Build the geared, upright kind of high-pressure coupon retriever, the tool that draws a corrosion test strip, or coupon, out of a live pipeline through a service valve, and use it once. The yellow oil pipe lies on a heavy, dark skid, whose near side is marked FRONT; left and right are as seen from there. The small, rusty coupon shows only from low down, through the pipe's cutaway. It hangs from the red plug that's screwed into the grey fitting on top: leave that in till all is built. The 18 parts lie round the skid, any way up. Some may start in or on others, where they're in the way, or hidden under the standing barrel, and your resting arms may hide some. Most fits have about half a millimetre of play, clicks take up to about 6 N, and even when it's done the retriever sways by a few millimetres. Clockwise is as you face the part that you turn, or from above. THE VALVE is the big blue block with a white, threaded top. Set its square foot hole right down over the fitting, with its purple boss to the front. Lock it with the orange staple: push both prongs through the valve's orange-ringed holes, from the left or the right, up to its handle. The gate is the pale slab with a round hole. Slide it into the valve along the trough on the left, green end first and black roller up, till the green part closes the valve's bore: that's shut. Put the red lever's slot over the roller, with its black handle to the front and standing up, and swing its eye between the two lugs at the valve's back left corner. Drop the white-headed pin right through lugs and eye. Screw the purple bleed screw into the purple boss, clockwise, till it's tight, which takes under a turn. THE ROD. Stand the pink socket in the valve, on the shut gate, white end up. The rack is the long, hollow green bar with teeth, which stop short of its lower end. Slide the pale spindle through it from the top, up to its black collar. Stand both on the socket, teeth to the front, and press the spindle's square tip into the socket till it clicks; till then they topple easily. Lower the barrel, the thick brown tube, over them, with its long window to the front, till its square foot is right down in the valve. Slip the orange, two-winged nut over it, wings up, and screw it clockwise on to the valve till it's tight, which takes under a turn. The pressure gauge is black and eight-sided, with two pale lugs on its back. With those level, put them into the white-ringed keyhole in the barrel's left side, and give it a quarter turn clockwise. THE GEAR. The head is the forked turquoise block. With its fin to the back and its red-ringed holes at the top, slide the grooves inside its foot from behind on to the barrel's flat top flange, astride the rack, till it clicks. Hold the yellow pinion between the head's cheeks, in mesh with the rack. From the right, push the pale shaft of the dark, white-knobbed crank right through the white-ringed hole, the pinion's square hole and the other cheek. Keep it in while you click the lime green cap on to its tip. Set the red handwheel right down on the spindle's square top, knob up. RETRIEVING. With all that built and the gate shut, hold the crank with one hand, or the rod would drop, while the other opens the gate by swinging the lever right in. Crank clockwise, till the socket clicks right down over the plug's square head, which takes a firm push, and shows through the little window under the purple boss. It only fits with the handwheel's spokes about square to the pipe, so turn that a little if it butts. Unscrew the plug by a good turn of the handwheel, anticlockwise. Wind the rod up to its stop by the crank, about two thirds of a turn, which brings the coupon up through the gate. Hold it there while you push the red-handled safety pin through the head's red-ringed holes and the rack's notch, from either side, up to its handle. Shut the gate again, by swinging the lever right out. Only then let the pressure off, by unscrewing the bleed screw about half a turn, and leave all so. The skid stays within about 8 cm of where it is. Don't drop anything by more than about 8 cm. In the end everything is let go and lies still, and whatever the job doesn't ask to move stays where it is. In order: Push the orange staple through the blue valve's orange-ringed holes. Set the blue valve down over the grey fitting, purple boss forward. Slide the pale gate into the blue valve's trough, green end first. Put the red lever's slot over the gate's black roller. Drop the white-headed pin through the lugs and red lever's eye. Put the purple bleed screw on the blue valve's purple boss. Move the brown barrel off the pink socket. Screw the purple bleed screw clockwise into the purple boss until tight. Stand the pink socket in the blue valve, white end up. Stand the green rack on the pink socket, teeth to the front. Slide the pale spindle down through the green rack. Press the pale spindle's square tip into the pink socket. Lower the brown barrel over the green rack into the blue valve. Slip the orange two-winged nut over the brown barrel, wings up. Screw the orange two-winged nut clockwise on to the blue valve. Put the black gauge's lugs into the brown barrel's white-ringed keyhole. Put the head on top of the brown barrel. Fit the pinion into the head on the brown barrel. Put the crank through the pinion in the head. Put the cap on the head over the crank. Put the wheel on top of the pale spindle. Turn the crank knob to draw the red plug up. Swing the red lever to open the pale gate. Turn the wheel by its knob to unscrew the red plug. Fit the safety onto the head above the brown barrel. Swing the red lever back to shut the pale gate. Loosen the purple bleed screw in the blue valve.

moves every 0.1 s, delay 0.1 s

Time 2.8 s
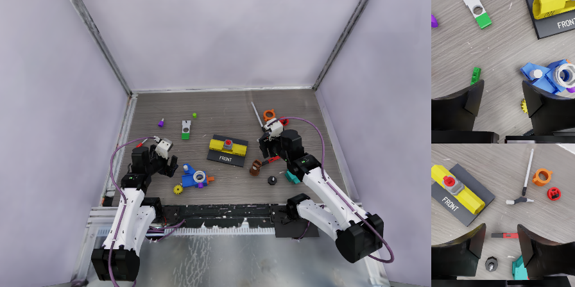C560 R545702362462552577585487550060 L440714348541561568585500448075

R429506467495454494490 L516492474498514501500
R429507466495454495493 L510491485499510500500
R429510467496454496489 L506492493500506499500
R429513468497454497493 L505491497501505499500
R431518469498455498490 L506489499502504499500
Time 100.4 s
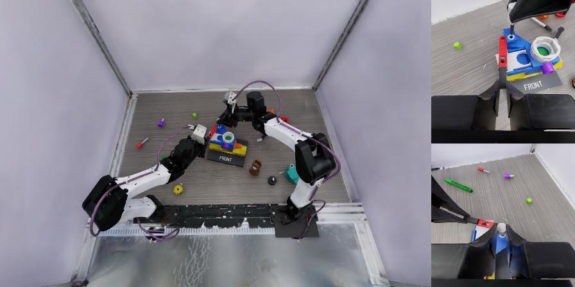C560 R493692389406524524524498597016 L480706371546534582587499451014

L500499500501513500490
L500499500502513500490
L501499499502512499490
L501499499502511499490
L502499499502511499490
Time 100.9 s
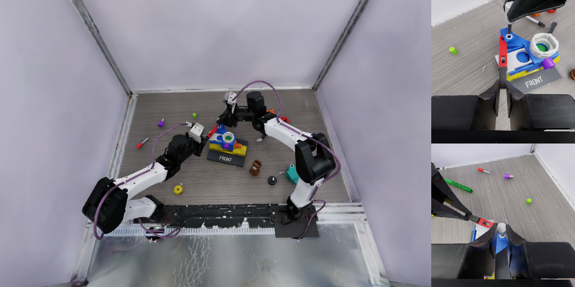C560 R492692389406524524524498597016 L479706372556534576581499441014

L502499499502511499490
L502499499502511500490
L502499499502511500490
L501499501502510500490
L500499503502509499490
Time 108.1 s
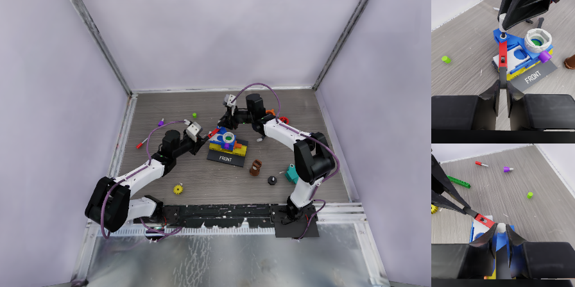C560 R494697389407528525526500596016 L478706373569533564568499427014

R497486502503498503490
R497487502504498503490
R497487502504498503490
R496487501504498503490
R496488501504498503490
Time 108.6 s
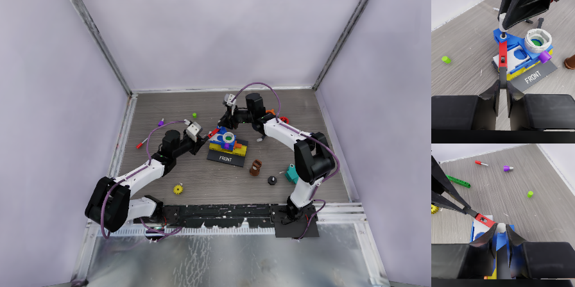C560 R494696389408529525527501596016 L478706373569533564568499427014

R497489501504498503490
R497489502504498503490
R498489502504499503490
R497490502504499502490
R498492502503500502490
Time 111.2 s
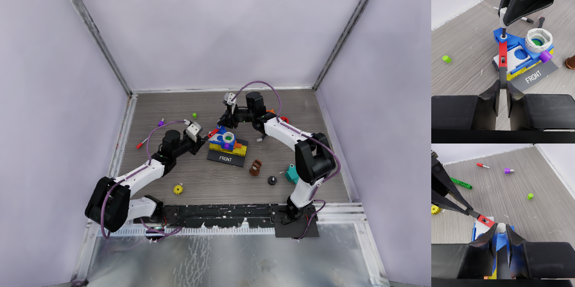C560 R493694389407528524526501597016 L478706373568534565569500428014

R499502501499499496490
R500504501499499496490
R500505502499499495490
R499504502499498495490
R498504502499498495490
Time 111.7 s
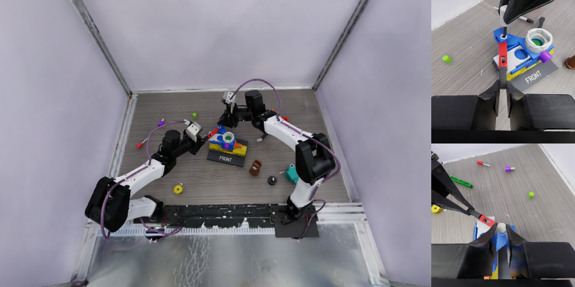C560 R493693389408531524526502597016 L478706373568534565569500428014

R498506503499498496490
R499510502499499496490
R499512502499499496490
R499512503499499497490
R499511503499499497490
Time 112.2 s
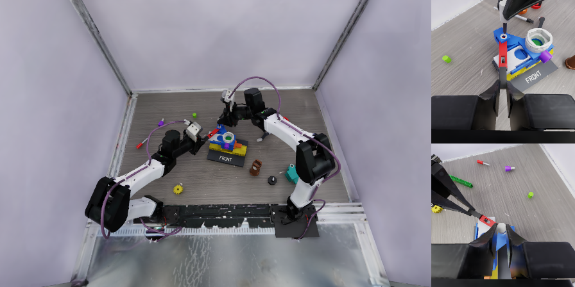C560 R493692389409533524525501597016 L478706373568534565569500428014

R499509503
R499507502
R500504501
hold
hold
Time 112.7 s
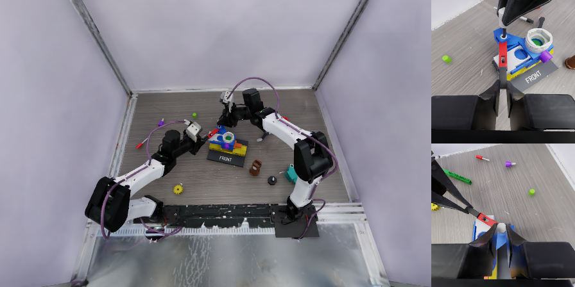C560 R493695389409536522525502597016 L478706373568534565569500428014

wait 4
R499498500
R499498501500500501490
R499498501
R499501500
R499503500500500501490
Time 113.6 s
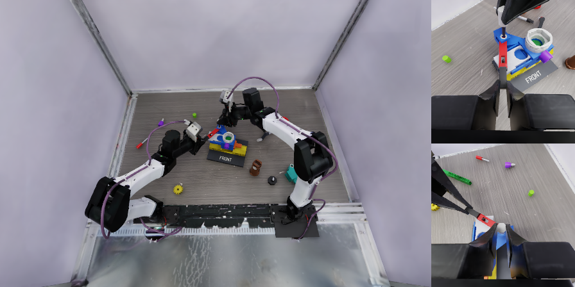C560 R493694389409536522524501597016 L478706373568534565569499428014

R499505500
R499507500
R499509500
R500512499
R500512498
R501512497
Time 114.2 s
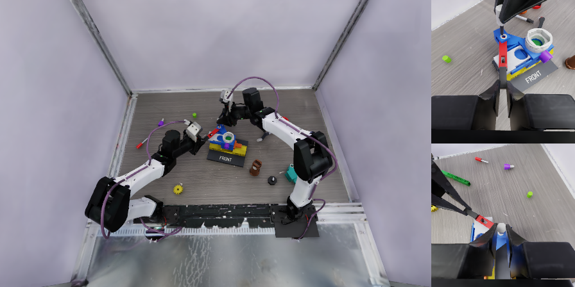C560 R492694390409534523524499597016 L478706373568534565569499428014

R501512496
R501513496
R501513496
R502513496
R501511496
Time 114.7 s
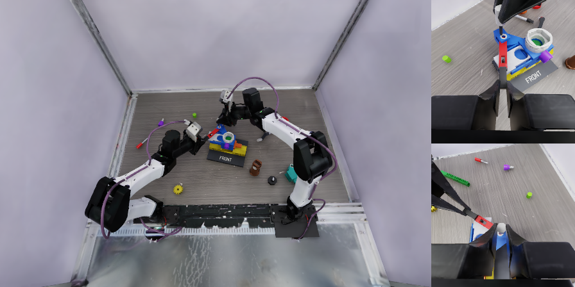C560 R492694391409534523524499597016 L478706373568534565569499428014

R502509496
R502509496497500499490
R502509496496500499490
R503509496496500498490
R503509496495500498490
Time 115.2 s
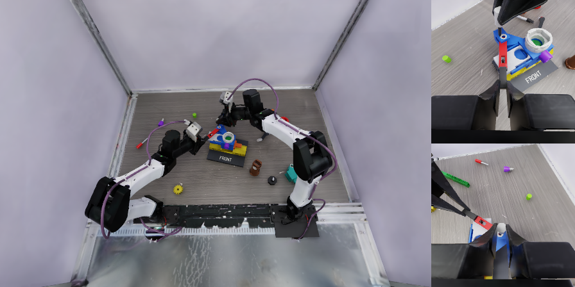C560 R492694391408532523524497597016 L478706373568534565569499428014

R503509496495500498490
R503509496496500498490
R503508496496500498490
R503508496496500498490
R503508496496500498490
R502507497496500498490
R502507497496500498490
R502507497496500498490
R502507497497500498490
R502507497497500498490
R502507497496500498490
R502507497497500498490
R502507497497500498490
R502507497496500498490
R502507497497500498490
R501502498498500499490
R500497500500500500490
R501497498499500499490
R501498497498500498490
R502497496497500497490
R502497496497499497490
R502496496497499497490
R501496496498499498490
R499492499
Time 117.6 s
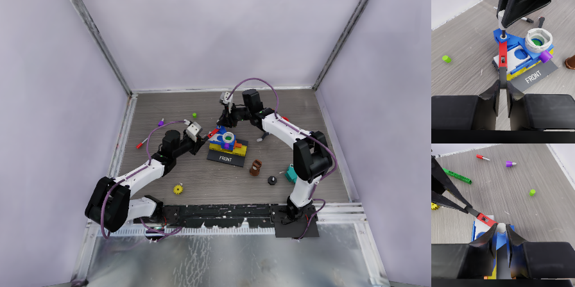C560 R493695389409536522524501597016 L478706373568534565569499428014

R497487500
R497487500
R497487500
R497487500
R497487500
R497487500
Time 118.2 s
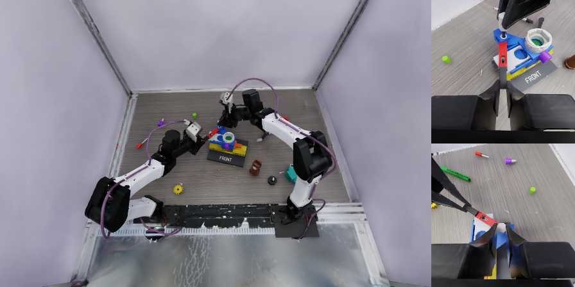C560 R493696389410538522524502597016 L478706373569533565569499427014

R497488500502499502490
R496488500503499502490
R496489500503499503490
R496489500503499503490
R496490500502499502490
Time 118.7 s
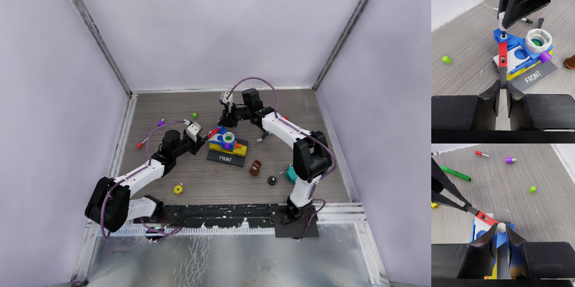C560 R494696389410539522524502597016 L478705373569533565569499427014

R497490500502499502490
R497490500502499502490
R497492500502499502490
R497492500503499502490
R497493500502499502490
R497493500502499502490
R497493500502499502490
R497493500502499502490
R497493500502499502490
R498494500503499502490
R498494500503499502490
R498495500
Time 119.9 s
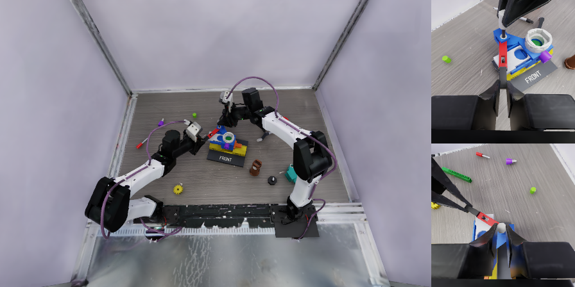C560 R493695389410537521524503597016 L478706373569534565569499427014

R500499502
R505504509503503498490
R508506513503505497490
R508506513503505497490
R507504513503505498490
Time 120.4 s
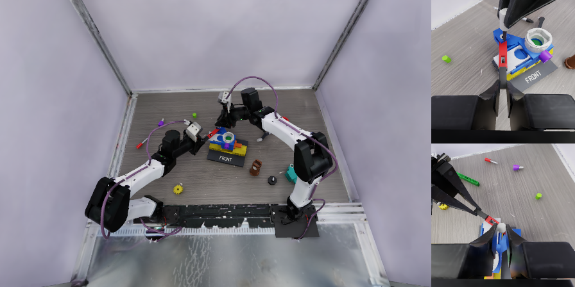C560 R491692386408535516519504598016 L478706373568534565569499427014

R505501511503504499490
R504502509503503500490
R504504506
R504505505
R504506503
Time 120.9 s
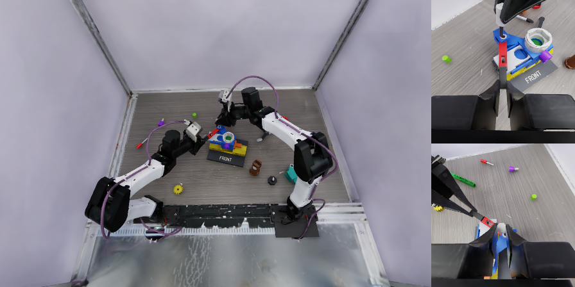C560 R491692388408534520521501598016 L478706373568534565569499427014

R505508502
R505509501498502498490
R505509501498502498490
R504508501
R503506500
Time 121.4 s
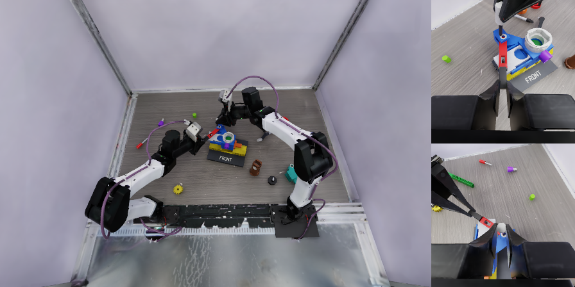C560 R491692389408534521522500598016 L478706373568534565569499427014

R501504500
R501503499
R500503499
R500503499
R500503499
R500502499
R500502499
R500502499
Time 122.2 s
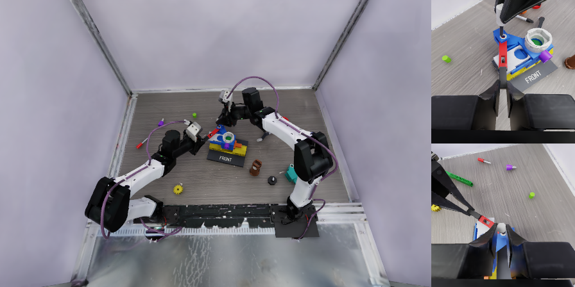C560 R492693389409535522523501597016 L478706373568534565569499427014

hold
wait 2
R500502500500500499490
R501503500500500497490
R501502500500500496490
R500501501500500496490
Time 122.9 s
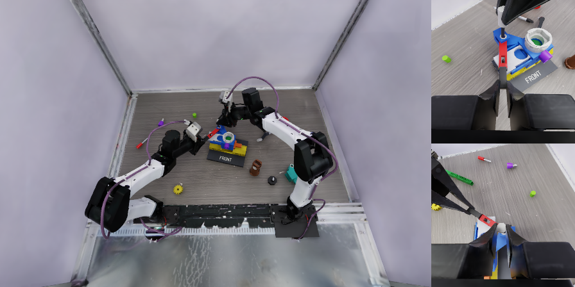C560 R493694388409536521523502597016 L478706373568534565569499427014

R499498503501500496490
R500498504501500496490
R499497505501500496490
R498497505501500497490
R497499506
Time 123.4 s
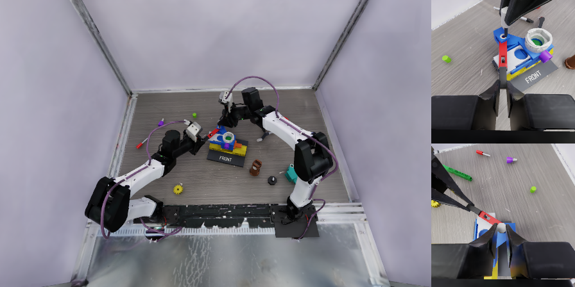C560 R494694388411540521524502597016 L478706373568534565569499427014

R496500506
R495502506
R495503506
R495505505
R496507505
R496507505
R496507505
R496507505
R496507505
R496507504
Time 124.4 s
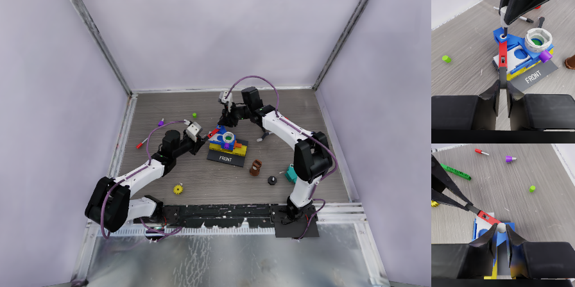C560 R494695389411541522524501597016 L478706373568534565569499427014

R497506502
R498501500
R499497499
R500497499
R500496499
R500496499
R500497499
R500497499
R500496499
R500496499
R500497499
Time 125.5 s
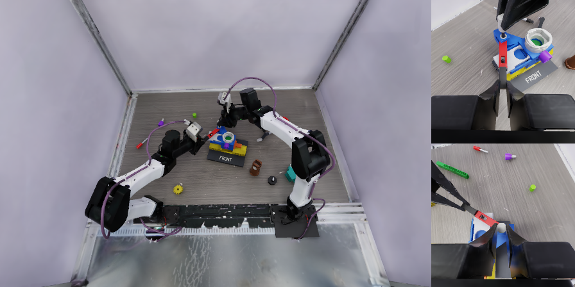C560 R493697390412542521524501597016 L478706373568534565569499427014

R500500500
R499504500501501500490
R499507500
R499510500
R500510500
R500509500
R500509500
R500510500
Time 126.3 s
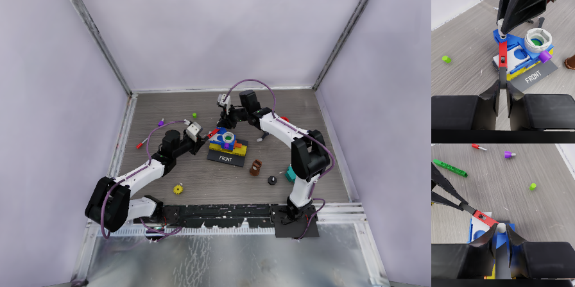C560 R493699390412542522524500597016 L478706373569534565569499427014

R500511500
R500510500
R500508500
R500507500
R500506500
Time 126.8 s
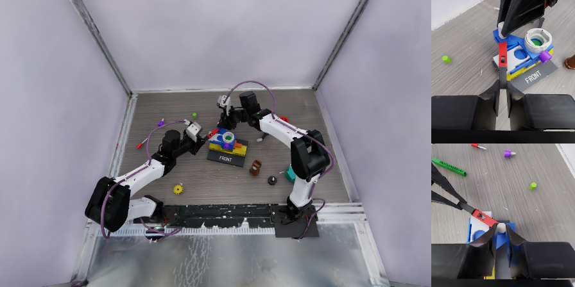C560 R493701389412542523525499597016 L478706373569534565569499427014

R500506500
R500506500
R500506500
R500504500
R500503500
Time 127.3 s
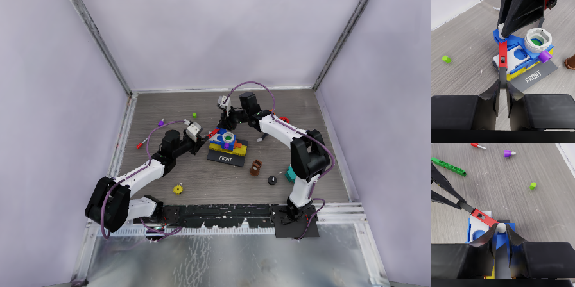C560 R493702389412542523525499597016 L478706373569534565569499427014

R500503500
R500503500
R500503500
R500503500
R500503500
R500503500
R500502500
R500502500
R500503500
R500502500499500500514 L500500500500500500514
R500502500499500500510 L500500500500500500510
R500502500499500499509 L500500500500500500509
hold
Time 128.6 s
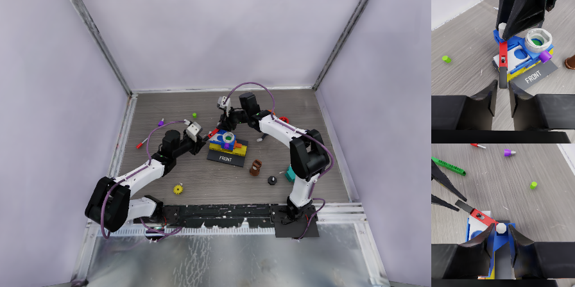C560 R493703390412542523525499597026 L478706373569534565569499427024

R501496499
R501496499
R514490495 L490495490
R527485491 L481490479500501500500
R535481488499499499500 L475488473
R537479484499499499504 L470498487501499500504
